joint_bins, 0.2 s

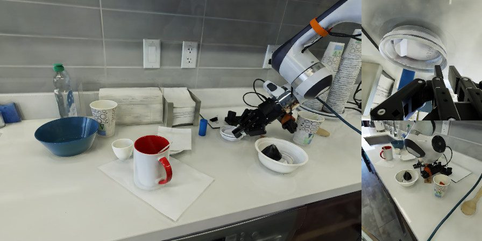R joints -46 24 26 -127 65 143 -142, 575 -91 40, 43 56 -71, -86 48 -15, 12. Camera 217 506 395, 67 -60 -44, -64 -77 8

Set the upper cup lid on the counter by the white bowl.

128 128 128 128 128 128 128 36
